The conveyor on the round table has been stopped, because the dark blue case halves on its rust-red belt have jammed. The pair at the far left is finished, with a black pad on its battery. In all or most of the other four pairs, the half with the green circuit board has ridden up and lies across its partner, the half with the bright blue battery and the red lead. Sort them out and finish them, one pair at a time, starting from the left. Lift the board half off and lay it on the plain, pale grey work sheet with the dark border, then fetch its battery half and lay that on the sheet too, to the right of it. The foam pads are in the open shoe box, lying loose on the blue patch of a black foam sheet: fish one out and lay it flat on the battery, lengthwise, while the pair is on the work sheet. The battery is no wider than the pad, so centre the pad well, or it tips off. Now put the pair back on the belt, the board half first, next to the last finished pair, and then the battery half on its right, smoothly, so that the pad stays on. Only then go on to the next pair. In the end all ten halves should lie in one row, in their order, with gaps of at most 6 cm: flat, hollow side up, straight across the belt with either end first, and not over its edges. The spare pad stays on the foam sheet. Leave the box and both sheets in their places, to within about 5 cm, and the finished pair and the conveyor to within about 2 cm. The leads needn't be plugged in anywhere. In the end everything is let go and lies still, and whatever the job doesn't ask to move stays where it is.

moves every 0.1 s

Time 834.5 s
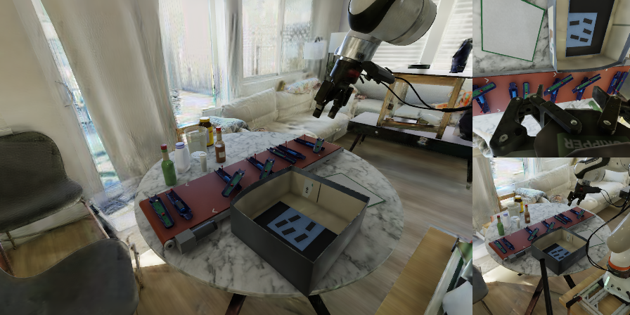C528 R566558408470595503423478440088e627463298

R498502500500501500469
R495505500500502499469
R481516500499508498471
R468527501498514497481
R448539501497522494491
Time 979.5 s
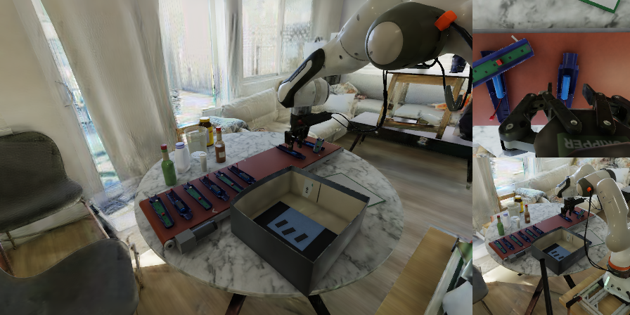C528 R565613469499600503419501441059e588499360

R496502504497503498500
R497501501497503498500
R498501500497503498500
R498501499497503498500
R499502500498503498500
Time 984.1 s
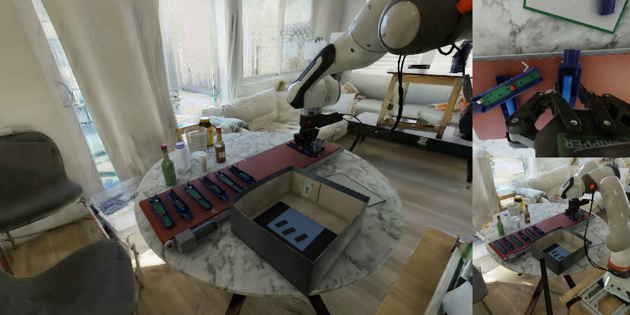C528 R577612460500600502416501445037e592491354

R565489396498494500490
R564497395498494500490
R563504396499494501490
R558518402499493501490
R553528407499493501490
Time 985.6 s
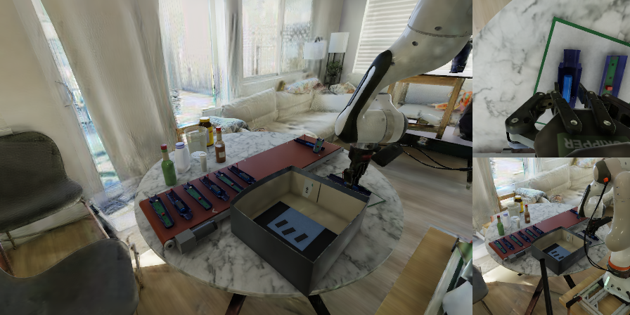C528 R609628416502600501419502441037e604475340

R502501489500497501490
R502500489500497501490
R502500489499497501490
R502500489
R502500489
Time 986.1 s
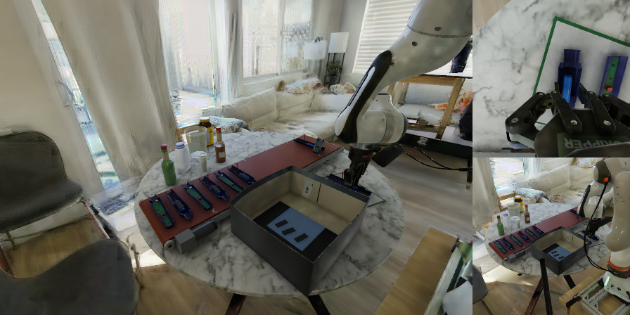C528 R609628415501600501420502440037e604475340

R502500489
R502500490
R501500492
R500500495
R499500496
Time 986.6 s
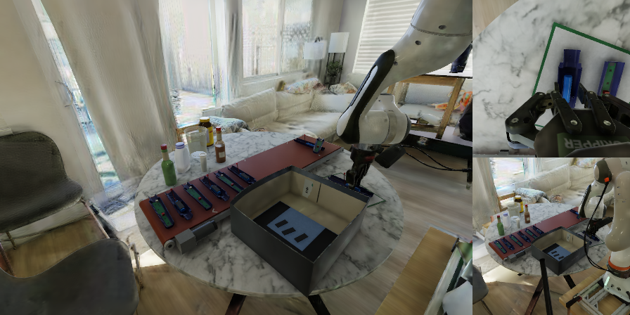C528 R610628413501600501421501439037e604474339

R499500498
R499500498
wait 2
R500500500500501501515
R501499501500501501515
R500495501500500501515
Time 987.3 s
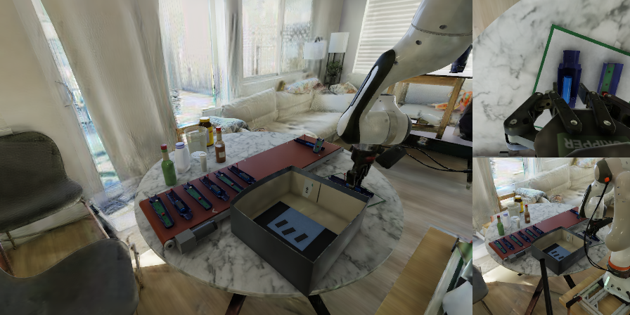C528 R610628412500600500421500439047e605474339

R500490502500500500509
R493471502501497500500
R488453499501494500500
R475433488501488500500
R464421478501483501500
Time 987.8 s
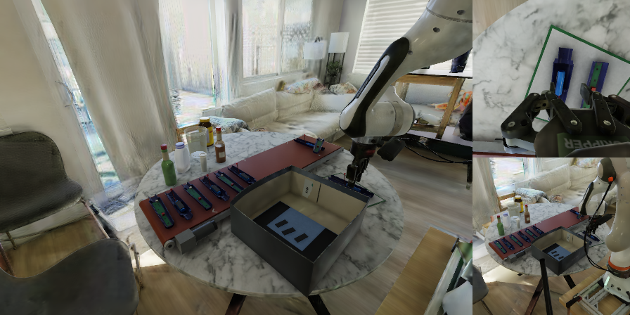C528 R606619411501600500427500431052e608470331

R452418467501479501500
R447420460501476501500
R446437457501474501472
R446454457502473500472
R447473458502472499475
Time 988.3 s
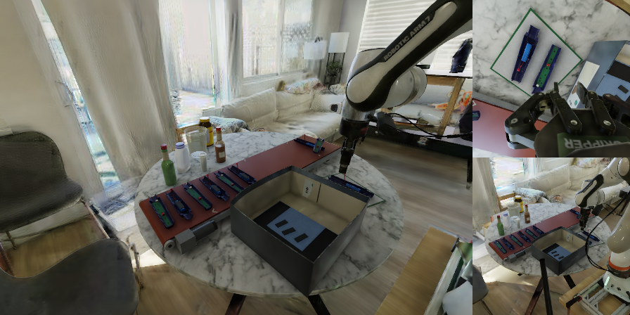C528 R584596397499600499454499411034e621463308

R448486460502471499484
R448493462501470499494
R448495464501469499500
R447502466502469499500
R445509466502470499500
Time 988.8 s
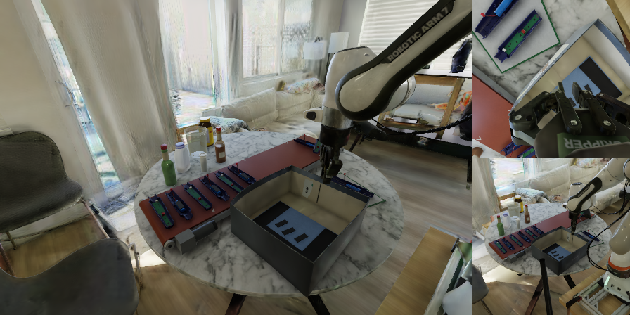C528 R564596380500600499492499400023e621462304

R444527467502470500500
R441543469502470501500
R443558472501472501500
R445566476501474500500
R455563485501479499500
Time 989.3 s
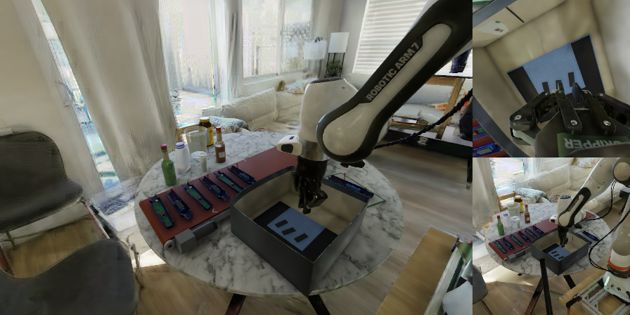C528 R545612364499600499529499404023e608464310

R463557494502484499500
R472539504502491500500
R478525510502495501500
R482512513
R484504513
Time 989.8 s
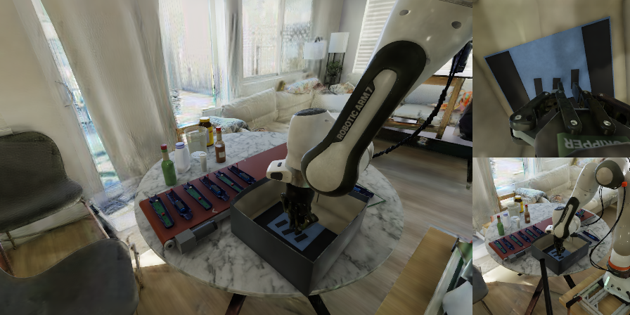C528 R540625361501600499539499408023e593468317

R485500512
R486499511
R487499510
R490500508
R493501505
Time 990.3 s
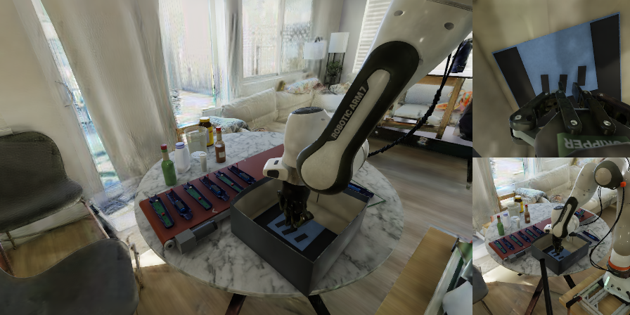C528 R537624363499600500539501408023e592469317

R497502503
hold
hold
hold
hold
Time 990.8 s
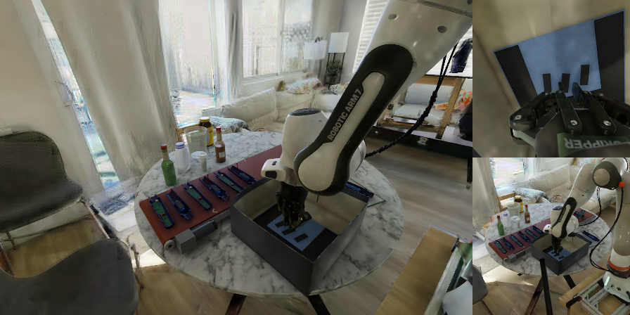C528 R537625364499600501539501408023e591470318

hold
R501498500
hold
hold
hold
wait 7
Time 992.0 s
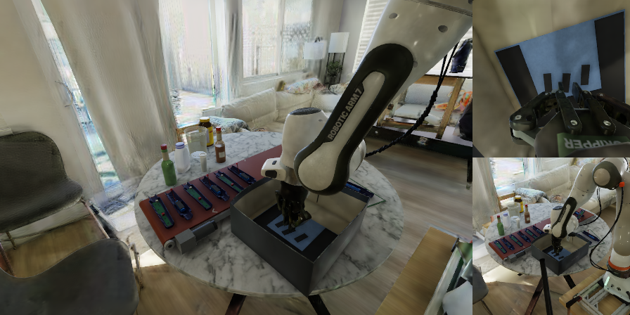C528 R536625364499600501539501408023e591470318

hold
R502500499
R502500499
R502500499
R502506499
R502512499
R501514500
R500517501
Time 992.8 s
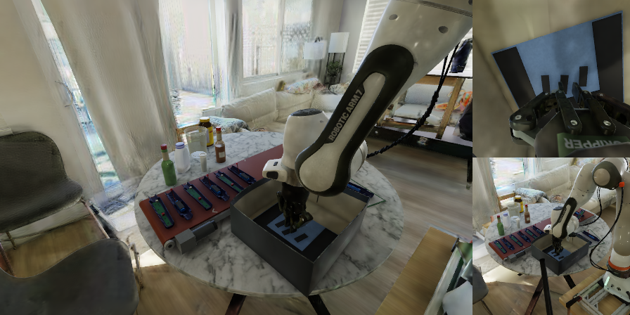C528 R538626363500600500539500408023e591470318

R498515502
R497513502
R496510502
R495508502
R495507502
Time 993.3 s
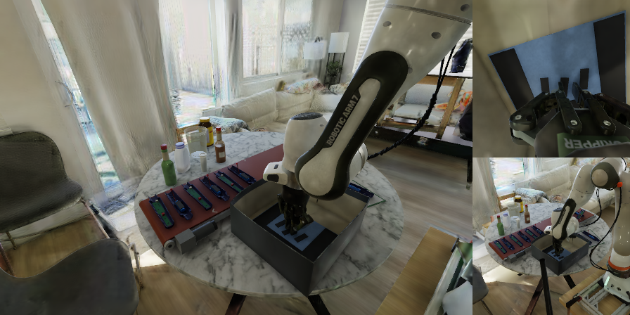C528 R538628363500600501539501408023e589471319

R496507502
R497505502
R497503503
R498502503
R498502503
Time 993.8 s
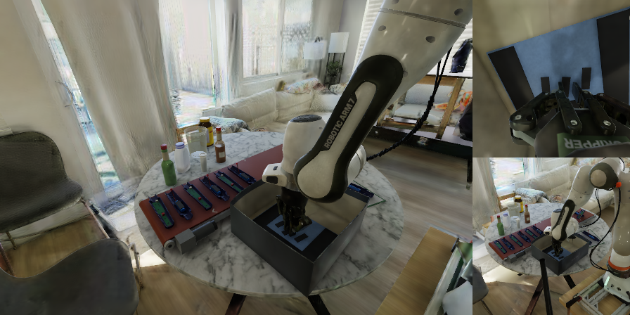C528 R537629363499600501539501408023e588471319

R499502502
R500503501
R500504500
R501504500500500499477
R501505500500500499477
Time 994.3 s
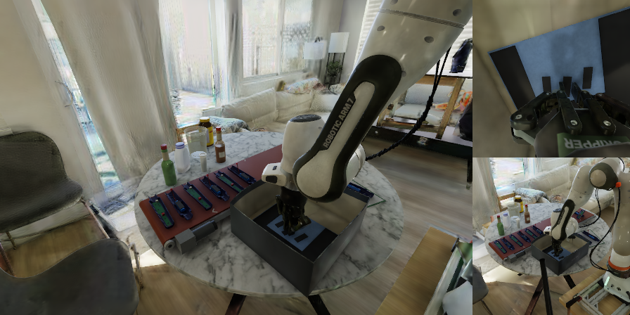C528 R537629364499600501539501408017e588471320

R501505500500500499479
R501504500500501499487
R501504500500501499487
R501504500500501499487
R501500501
R502496501
R507478504500504499490
R513460508500506499490
R527439516499513499490
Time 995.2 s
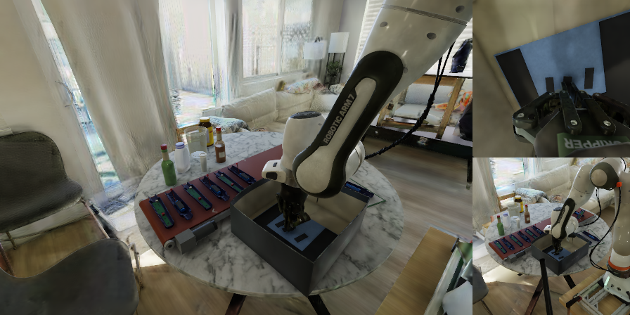C528 R537626366499600501537501407013e591470318

R540422521499520499490
R553414526499526499490
R562413527500529499490
R568429526500531500490
R570446524500532500490
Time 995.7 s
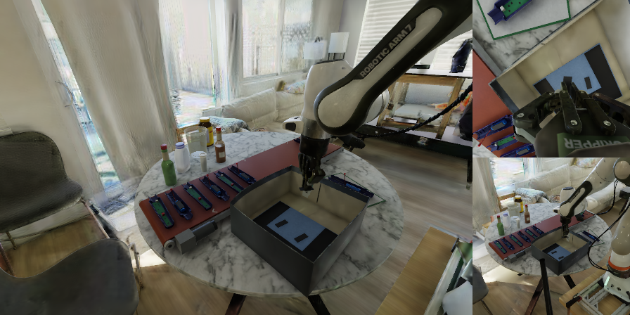C528 R554600381498600501506501400013e614463309

R570469523499532499490
R568484524499532498490
R566495525499532498490
R564500526499532497490
R563513528499533497490
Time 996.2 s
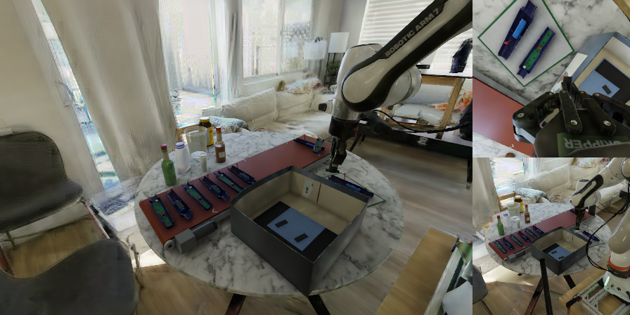C528 R578595394497600501467500405013e622463307

R562525531499533497490
R561543535499533497490
R559556538499533497490
R554562537499531497490
R551562537499529497490
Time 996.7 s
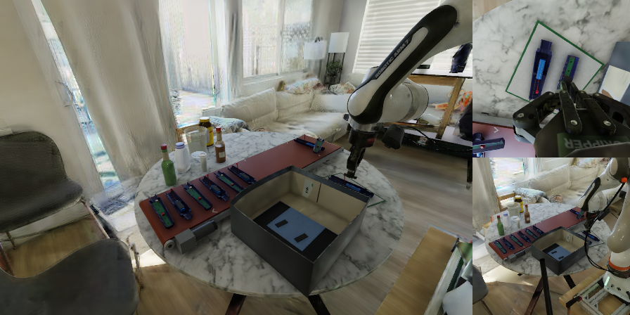C528 R600610406498600501432499426013e615465320

R539552531499521497490
R530541525499515497490
R516525517499509498490
R506513510499505499490
R499505505
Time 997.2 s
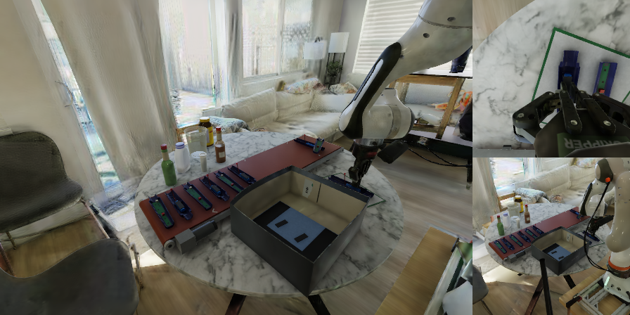C528 R610624413501600500421501439013e605472336

R497502502
R497500501
R498498500
R499497500
R499497500
R499497499
R499497499
R499497499
R499497499
R499497499
R499497499
R499497499
R499497499
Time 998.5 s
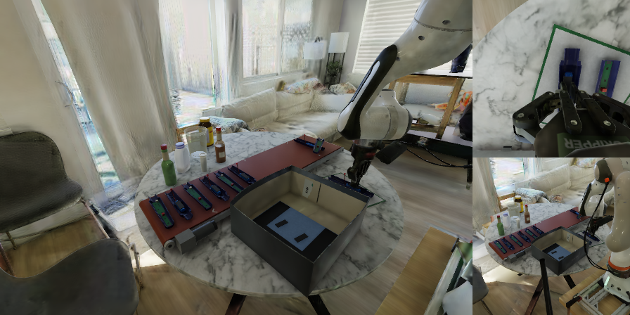C528 R610625414501600500421501439013e604473337

R499498499
R499498498
R499499498
R500500497
R500501497
R500501497
R500501497
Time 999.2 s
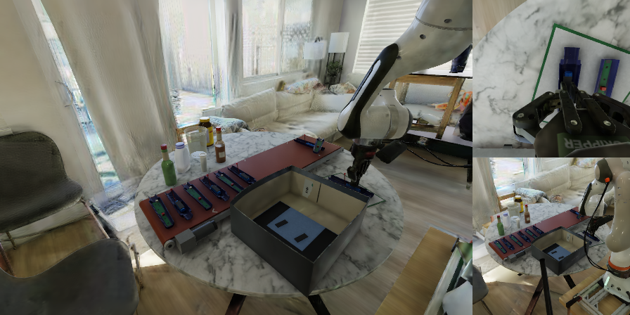C528 R610624414501600500420501439013e604473337

R500500498
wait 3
R499500499
hold
R499501498
R498501498
R498501499
hold
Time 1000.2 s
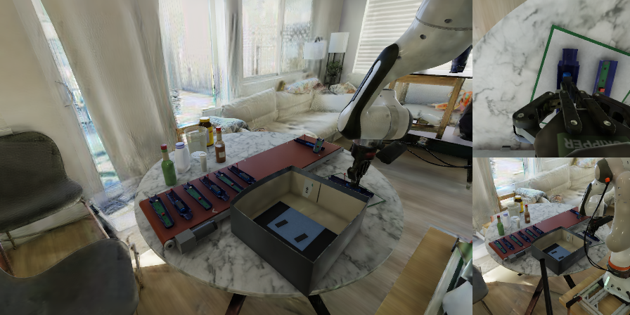C528 R609625413501600500421500439013e604473337

hold
hold
hold
R500500500501500500514
R500499500501500500509
R499495500501500500509
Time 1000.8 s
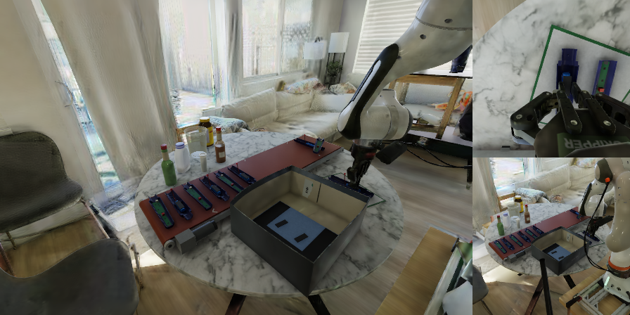C528 R609624413500600500421500439021e605472336

R498491500
R493475499
R488461497
R480455493500500499534
R475455491500501499534
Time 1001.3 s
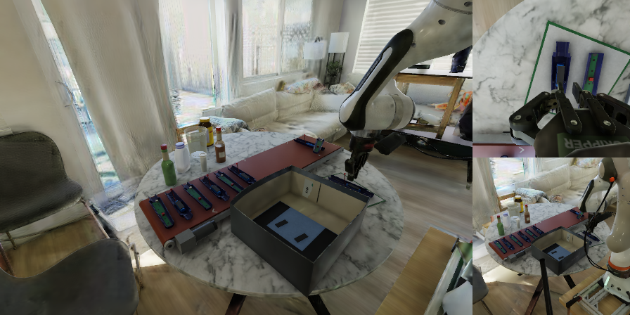C528 R605615414500600501421500438029e608469330

R471470488500501499531
R471485487500501499522
R474508488499501498513
R477525490499501497500
R482537494499501497500
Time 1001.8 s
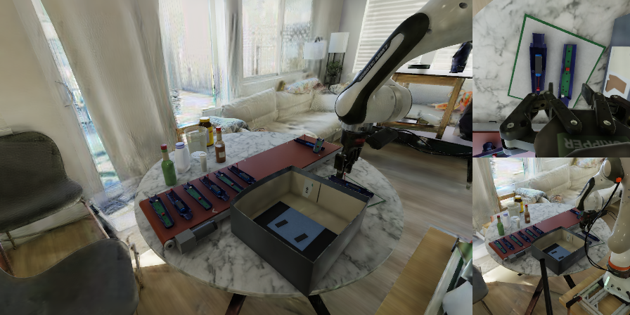C528 R593611409498600500422498438056e609467324

R486546500501502497500
R493542505502501497500
R499534507502500497500
R503522509502500497500
R504512511
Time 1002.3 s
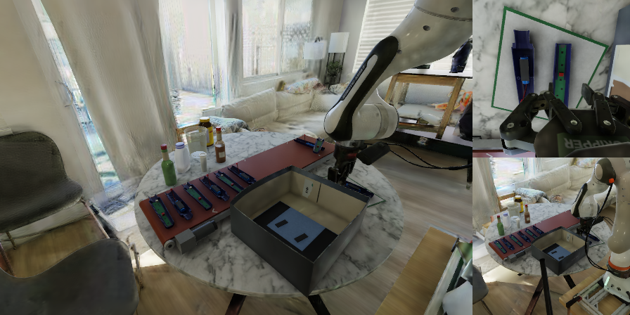C528 R590622406499600499421498439056e602470330

R503507512
R502505512
R502505512
R502505510
R502505507
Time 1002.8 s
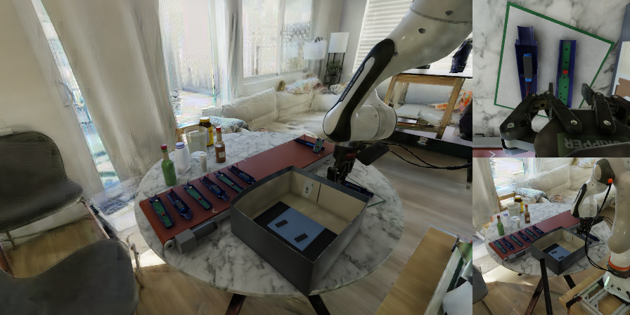C528 R590622409500600501421500439056e601471332

R501504504
R501502501
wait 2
R499498499
R499498499
R499498499
R499498499
R499498499
R499498499
R499498499
R499498499
R499498499
R500499498
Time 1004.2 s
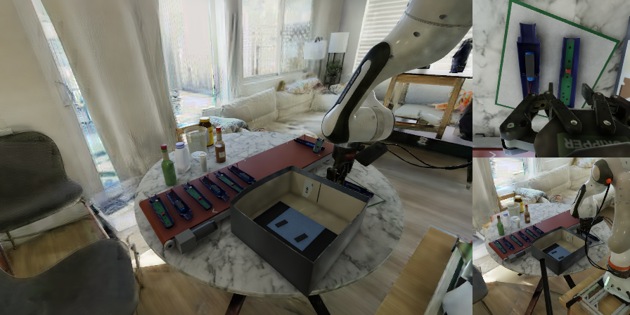C528 R591623410500600501421501439056e600472333

R500499498
R500500498
R500500498
R501500497
R500504498
R500507498
R500514499
R500520501
R502521503
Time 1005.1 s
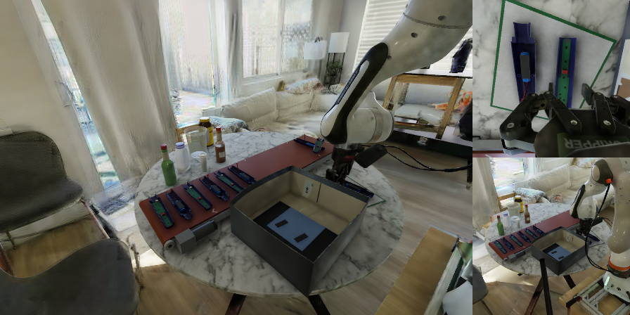C528 R589625408499600500421499439056e600472333

R503519504
R504515505
R503510506
R502508507
R502507507
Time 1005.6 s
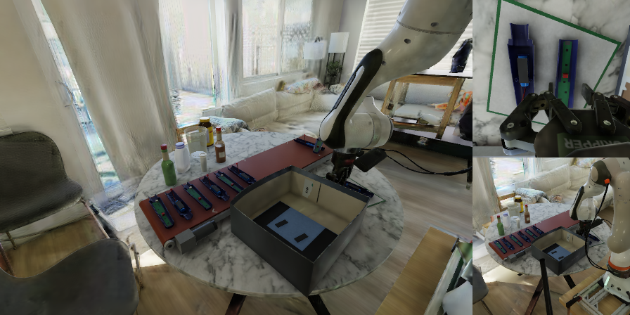C528 R590628408499600500421500439056e599474335

R502506507500499499460
R502506506500499499460
R501504505500499499460
R500502503500500499460
R499497501500500499465
